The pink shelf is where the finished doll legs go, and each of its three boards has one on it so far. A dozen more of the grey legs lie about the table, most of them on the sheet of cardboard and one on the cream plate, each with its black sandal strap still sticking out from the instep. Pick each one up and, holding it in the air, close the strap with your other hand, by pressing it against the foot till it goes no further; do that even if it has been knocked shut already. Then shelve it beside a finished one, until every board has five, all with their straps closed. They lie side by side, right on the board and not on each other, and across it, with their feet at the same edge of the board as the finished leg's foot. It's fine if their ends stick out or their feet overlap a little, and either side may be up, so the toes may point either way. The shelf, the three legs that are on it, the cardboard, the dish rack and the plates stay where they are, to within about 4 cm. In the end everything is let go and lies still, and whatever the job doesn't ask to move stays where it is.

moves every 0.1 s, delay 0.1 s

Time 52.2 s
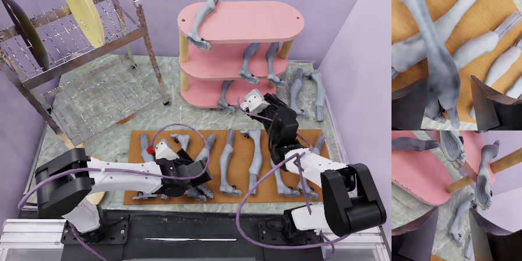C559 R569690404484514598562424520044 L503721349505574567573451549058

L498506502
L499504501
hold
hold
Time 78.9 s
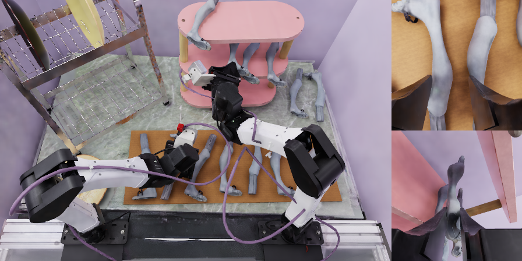C559 R535665418501493600544410493018 L499721357526568568594497467053

R502511499495502499490 L488495515506491501500
R502511499495502499490 L488496513506492501500
R501510500495501498490 L490497510504494501500
R500509500496500498490 L492498507503496501500
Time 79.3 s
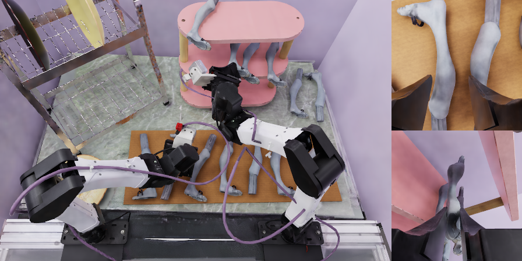C559 R535666418502494600545411494018 L498720359523566572596498471053

R500506500498500498490 L495498505502497501500
R500503500 L497499503
hold
hold
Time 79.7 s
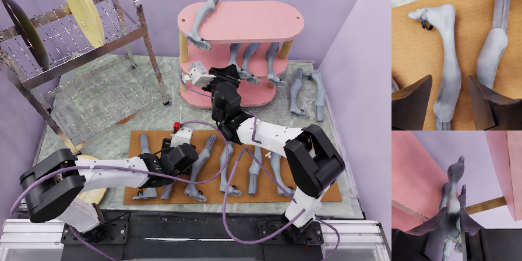C559 R535667418503497600544410496018 L496720361520564574597500474053

hold
hold
R497507502503501500490 L502512507
R496512504505502501490 L503521513500501499500
R496513504506502502490 L503522513
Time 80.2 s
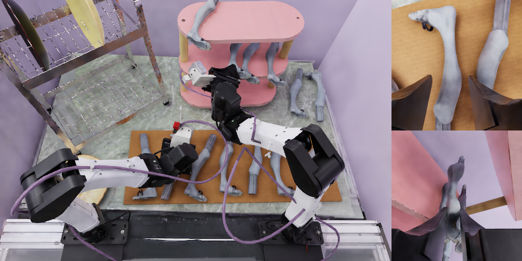C559 R535668418503496600544410495018 L496721362519564575597500475053

R498515504504501501490 L506520510500503500500
R501512502503501501490 L511511508501505498500
R503511501 L513508508501505498500
R503511500 L509507506500505499500
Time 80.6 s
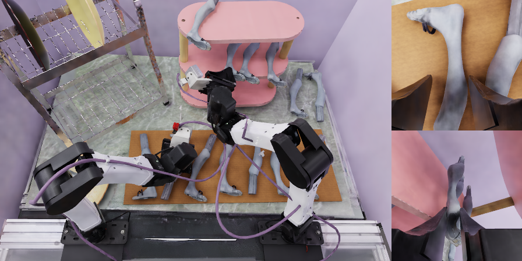C559 R533673420504494600544411493018 L495727365517564575597500477053

R504513500 L508506504500505499500
R504514500 L508505502500505499500
R505515500500500499490 L507506501499504500500
R505517499 L506507501499504501500
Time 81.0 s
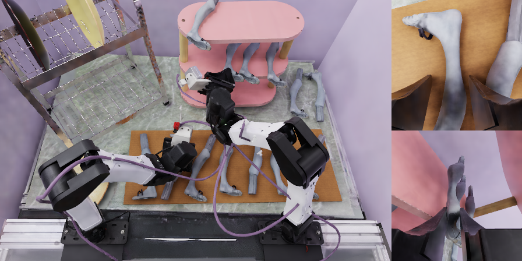C559 R532675421504493600545411492018 L496729367519563576597499477053

R504517499498500498490 L505506500499504501500
R504517499 L506503500499504500500
R504515499 L505502499499504500500
R504513499 L505502499499504500500
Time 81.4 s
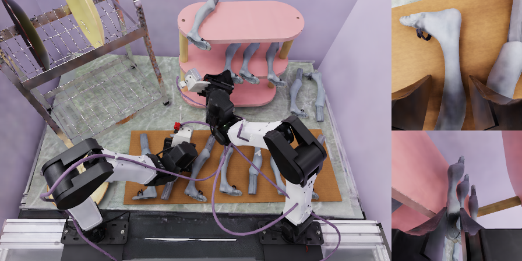C559 R532678421504494600544411493018 L497730368519563576597499476053

R505510498 L504502498499504501500
R505509498 L504502498499504501500
R505509498 L503502498499503501500
R505509498 L503502498
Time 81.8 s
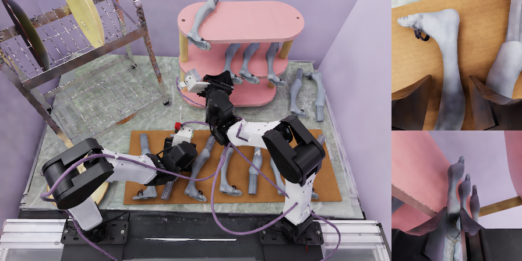C559 R532679421504494600544411493018 L497730368520563575597499475053

R505508498 L502501499
R503504500 L502501499
R503501501 L502501499
R502501501 L501501499
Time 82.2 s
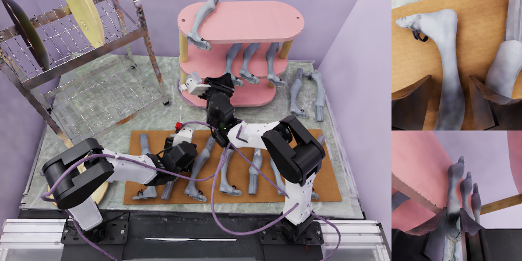C559 R533680420504494600544410493018 L497730368520563575597500474053

R502501501 L501501499
L501501499
hold
hold
R500501500499499499526 L501501499499500500460
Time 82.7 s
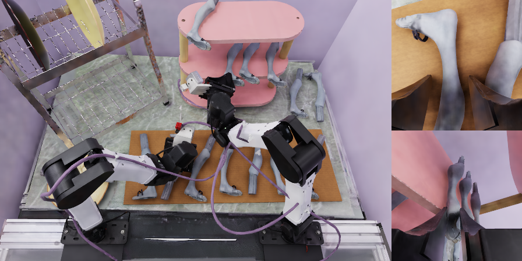C559 R534680420505494600544410492018 L497730368520563575597500474053

R500501500499499499526 L500501500499500500460
R500502500499499499524 L500501499499500500460
L499501499499500500476
R498500499 L499501499499500501476
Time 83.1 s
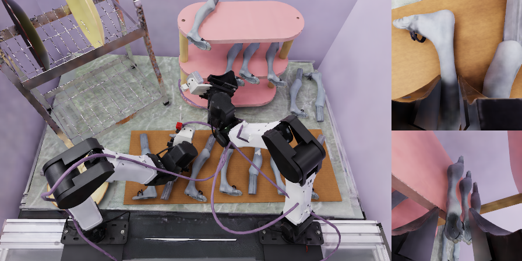C559 R534681421504494600543410493043 L498730368521563575596499473024

L499501499499500501476
hold
R500500493500501500500
R500500487
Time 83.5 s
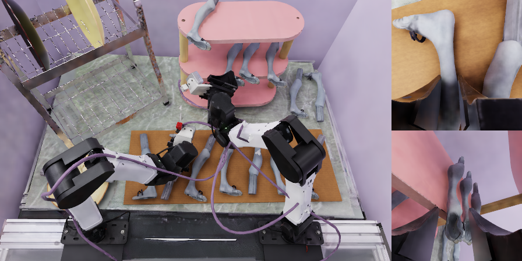C559 R534681421504494600543410493043 L498730368521563575596500473024

R498502477500499500500
R495498471501497501500
R498487468501490504500 L499496499
R504478470501484505500 L499491499
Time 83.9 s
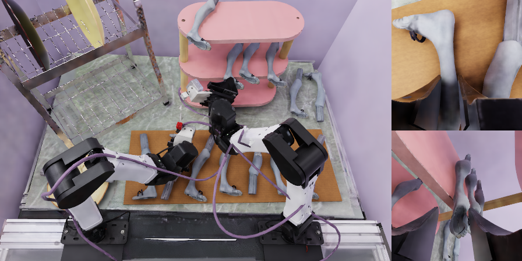C559 R534685415501497600540408497043 L498730368521563575596500473024

R514466478503480507500 L499483499
R519459486504477508500 L499475500
R513470488503476506500 L499467501
R502487485501475502500 L501460504503500497490
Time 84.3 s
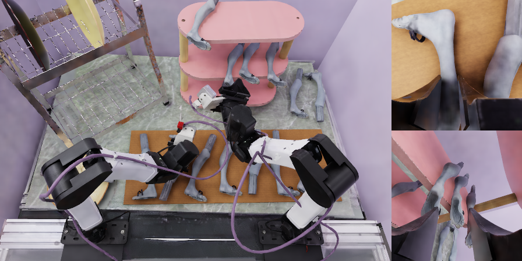C559 R540675408485493599545411501043 L497730366519567571596502472024

R485505478499473498507 L503454507504503496490
R477514475498472496507 L504452509504506495490
R474515473499472496510 L502454510503512497490
R474510472500472496505 L500456510503518498490
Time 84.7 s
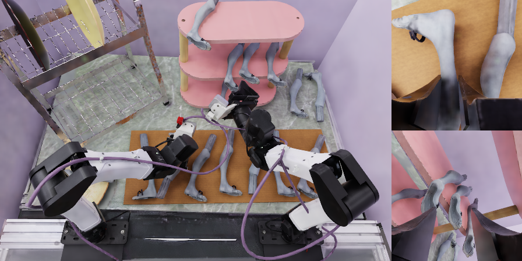C559 R540676402462495593542410512050 L496722365522570568595501469024

R476506472501473496508 L500459508503524499490
R477503471503474497505 L501461507504527499490
R479503471503475497507 L503461506505530499490
R479505471502476496500 L504462506506532498490
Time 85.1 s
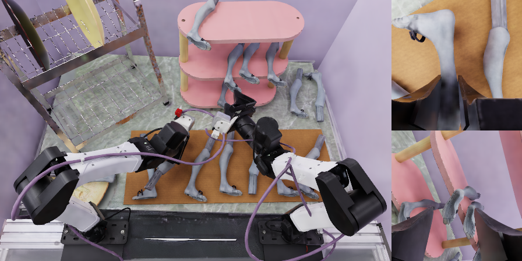C559 R534680394441498580534409523059 L494717366533574559588499452024

R480503471503477497506 L504462506507532498490
R480502471504477497500 L503462506507533497490
R480507469503477497500 L503462504508533496490
R480507469503476497500 L502463503508534495490
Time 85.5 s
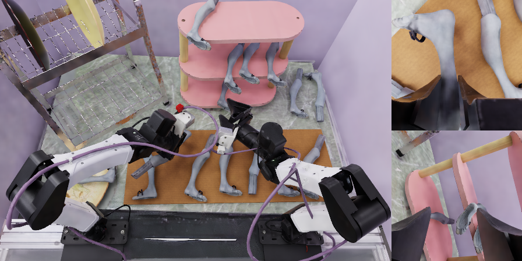C559 R529683386424501566525408529065 L492712366546576546573498431024

R481505468504476497500 L500465501508534495490
R482503468505477498500 L500466500508534495490
R482503467505477498500 L500467499509535494490
R482504467505477498500 L500471497509535494490
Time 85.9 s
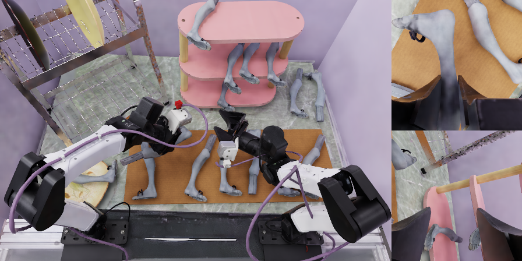C559 R524688377412504547515407534065 L489707366558576530552494415024

R483504468504478498500 L499475495508535494490
R484506468504479498500 L499480494507535494490
R484509469503479498500 L498483492507535493490
R484511470502480498500 L498484491507534492490
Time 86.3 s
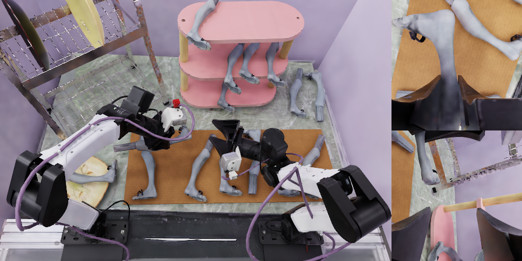C559 R519689368404504529506406533065 L486703365567573513526493404023

R487509477501484498500 L500485492507527492490
R487509479501486498500 L502485492507525492490
R487508481501488498500 L502486492506523492490
R486510482500488498500 L502486494506521492490
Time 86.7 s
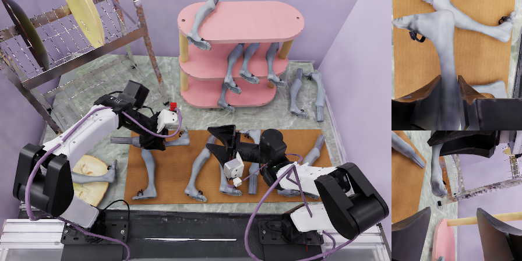C559 R516691362401505515500405532065 L484702363570571497503493400023

R489509486499491498500 L502487496506517492490
R490507490499493499500 L502488495506515492490
R489504493500495499500 L502488496505514492490
R488504494499496499500 L502488497505514492490
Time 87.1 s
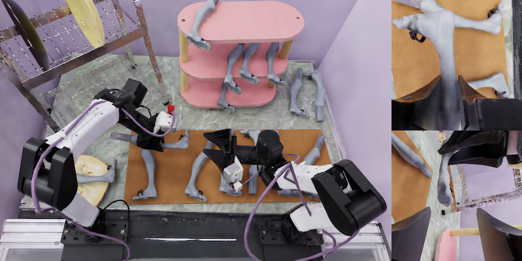C559 R514693359400506507496405532065 L483701361571569487489493401023

R487503495500496500500 L502488498505514492490
R488501497500497500500 L503489496505514492490
R489500500 L503489496504512492490
R492497501 L504489497504508493490
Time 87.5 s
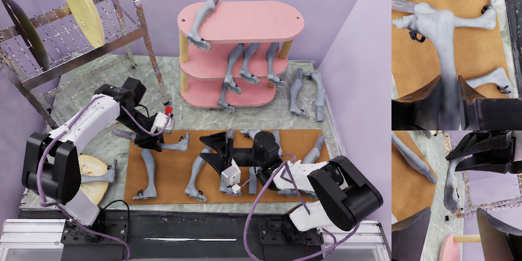C559 R511695356400507503494406533065 L483701360571567480478495403023

R493496503 L504489499504505493490
R495496505 L505489500504504494490
R495496505 L505489501504503494490
R495496505 L505489502504502494490
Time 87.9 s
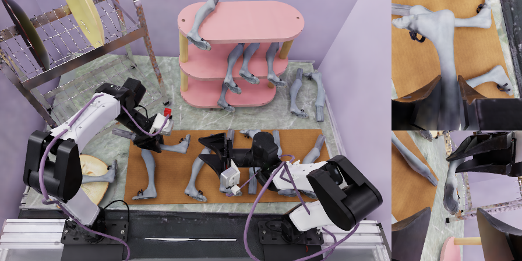C559 R511695355400507502494406532065 L482700359571566478474495404023

R495496505 L504490502504502495490
R495496505 L503492502503501496490
R496495505 L502493502503501497490
R498496504 L501495501
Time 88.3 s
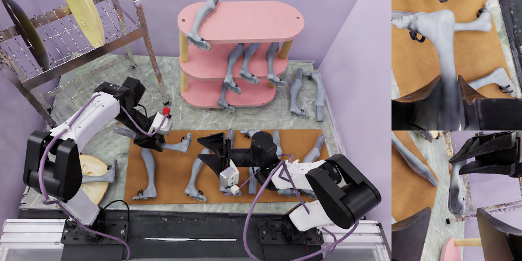C559 R510695356400507501494406532065 L483699360574564477472498404023

R499498502 L500497500
L500498500
hold
hold
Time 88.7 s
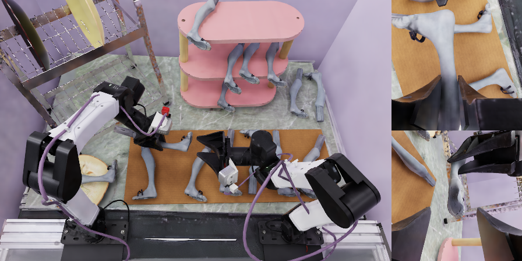C559 R509694356400507502494405531065 L484698360574563478472500404023

hold
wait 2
R493498502502500502500
R487496504505501504500
R482498504504501503500
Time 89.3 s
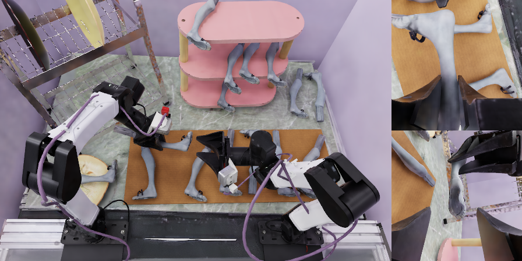C559 R508694357400506502495405531065 L484698360574563478472500404023

R483498504503502503500
R488495504502502502500
R490496504501502502500
R492498503
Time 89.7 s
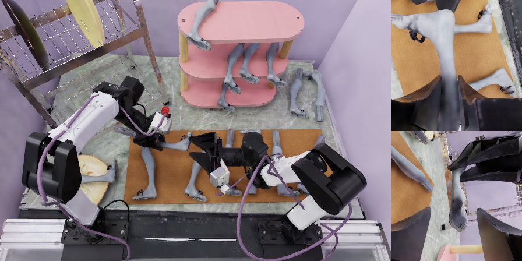C559 R503695357400505502496404529065 L484698360574563478472500404023

R491499502
R494500501
R494499501
R493499501501500501500
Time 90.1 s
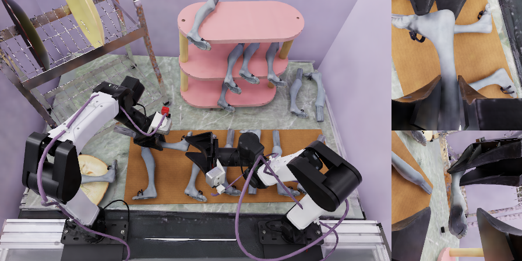C559 R500695357400504502496404529065 L484698360574563478472500404023

R494499501
R497499501
hold
R500498501
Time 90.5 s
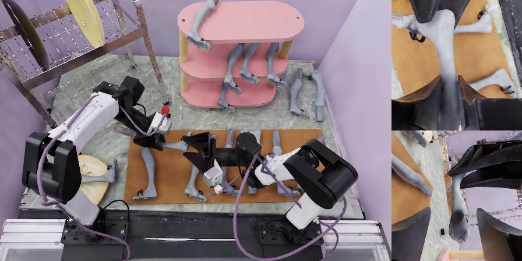C559 R499696357400504501496404528065 L484698360574563478472500404023

hold
R500499501500500500460
R500499500500500500460
R500499500500500500460
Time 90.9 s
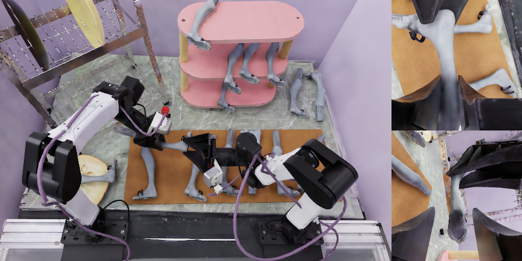C559 R498695357400504502497404528040 L484698360574563478472500404023

R501502499499500499472
R501504499498500499476
R501504499498500499479
R501503499498500499479
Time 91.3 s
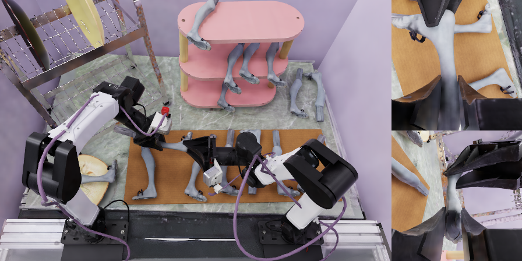C559 R498694357400503502498404527021 L484698360574563478472500404023

R501503499498500499479
R501503499
R501503499
R501503499
R501503499
R501503499
R501503499
R501503499
R501503499
R501503499
R501502499
R501502499
R501502499
R501502499
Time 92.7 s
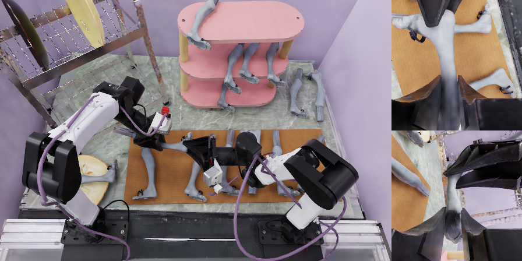C559 R498695357400503502497404528021 L484698360574563478472499404023

R500502499
R500502499
R500502499
R501502499
R501502500
R501502500
R501502499
R500502499
R500502499
R500502499
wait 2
L499500500500500500540
L499500500500499500540
L501503501501500504540
R498489503505500503490 L504506502502501507512
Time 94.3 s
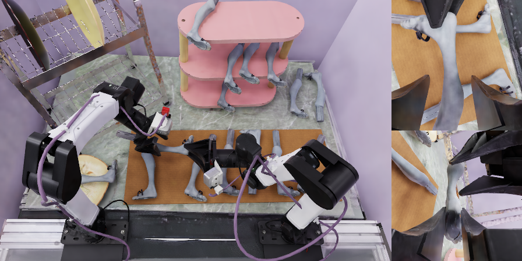C559 R499699356400507502494406534021 L484698360574563478472499404061

R496483505508500505490 L509509502503503511508
R496483505508500505490 L514510502503504513500
R496483504508500505490 L513509504503504511500
R497484504507500504490 L511507506503502510500
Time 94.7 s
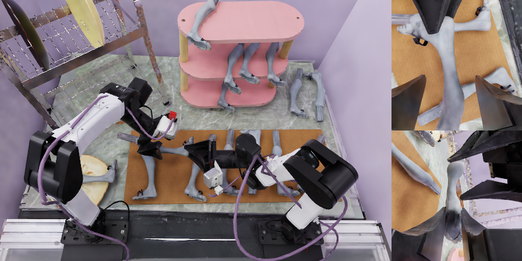C559 R499699356400507502494406534021 L486700358568569476468499405071

R497486504506500503490 L508506506503501508500
R497489503504500502490 L509504505503502507500
R498492502503499502490 L510504505503502507500
R500496501 L507503505502501505500
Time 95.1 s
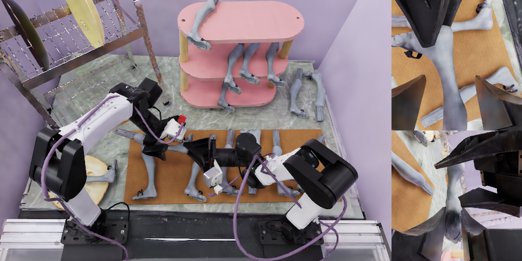C559 R499696357400505502496404529021 L489702358563574475464499407071

R500498500 L507502505501501504500
L507501504501501504500
L508500504501501503500
L506501502501501503500
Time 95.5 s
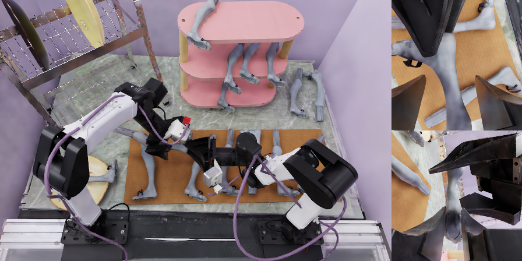C559 R498695357400504502497404528021 L491702359560576475462499407071

L504500502
L502500503
R500501499 L502500503
L503500503
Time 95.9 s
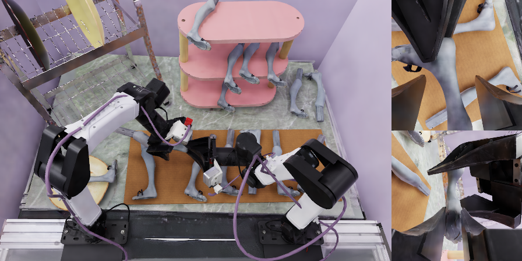C559 R498695357400504502497404527021 L491702359560576474461499408071

L503500503
L502500502
hold
hold
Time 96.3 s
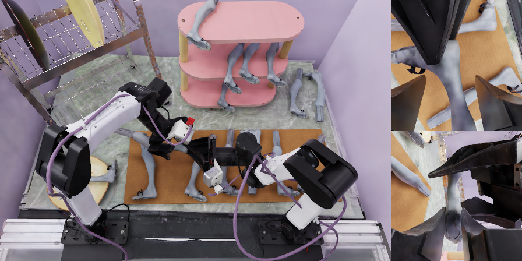C559 R498695357400503501497404527021 L492702359559577475461499408071

hold
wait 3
L504500497
L506500495
L508500493
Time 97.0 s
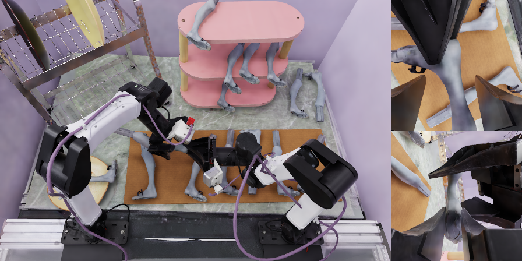C559 R498695357400504501497404528021 L492702359558577475462499408071

L508501494
L505501496
L506500495
L508500493
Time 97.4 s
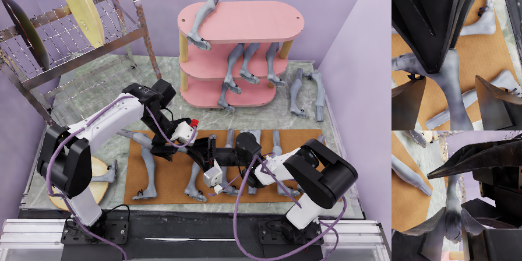C559 R498696357400504501496404529021 L494703358557578475462498407071

L508500492
R500498500 L506500492
R500497500 L503500493
R500497500 L501500494
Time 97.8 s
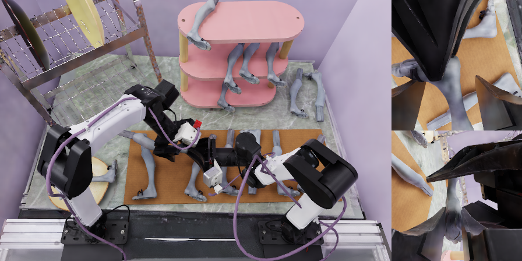C559 R498696357400505501496404529021 L496703358557578476462499407071

R500497500 L501500494
R500498500 L501500494
R500498500 L501499494
R500498500 L501498494
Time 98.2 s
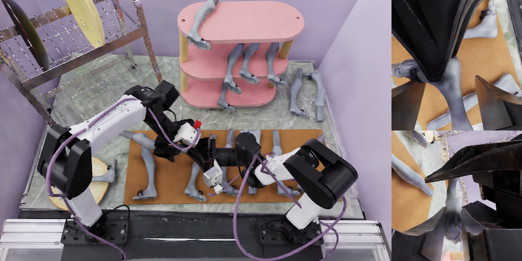C559 R498696357400505501496404529021 L496703358557578476463499407071

R500498501 L501498495
L501498495
L501499495
L502499496
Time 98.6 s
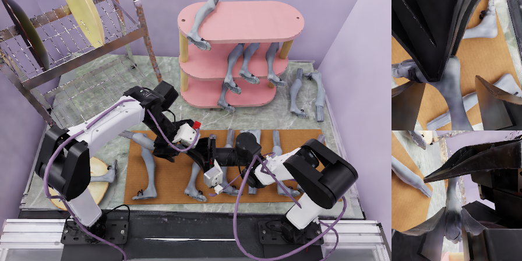C559 R498695356400504500496404528021 L496703357558578477463500407071

L502499496
L502499497
L502499497
L502499498
L502499498
L502499498
L502499498
L502499498
L502499498
L502499498
R503504501500502499490 L496490500
R505508501 L490481502
R515520501503504498490 L486474504
R525533501504506496490 L483470505
R529541500502506494490 L482476507
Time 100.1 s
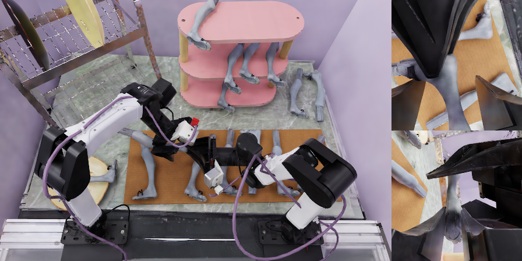C559 R499695357400502501499403524021 L495699356560576474461498408071

R536533500503508495490 L478477509502497505495
R540519500507509498490 L474477510503493508495
R544512500509510499490 L473475510504492509500
R536497505508509501490 L475477507503489511500
